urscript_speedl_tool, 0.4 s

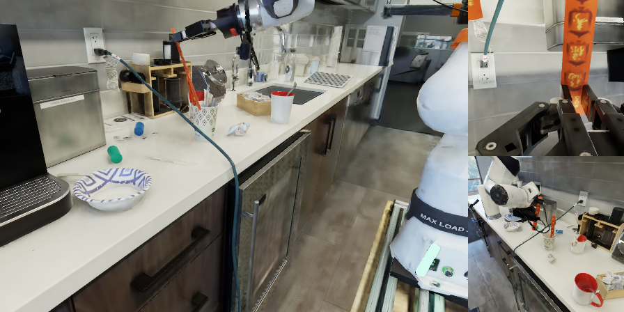R -142 31 857, -95 32 7, -10 -8 -99, 17. Camera 343, 2 39 92, 100 -5 0

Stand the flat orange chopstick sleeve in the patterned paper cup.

speedl(in_tool([-0.009, -0.089, -0.096, 0.00, -0.40, -0.12]), a=5)
rq_move(255)
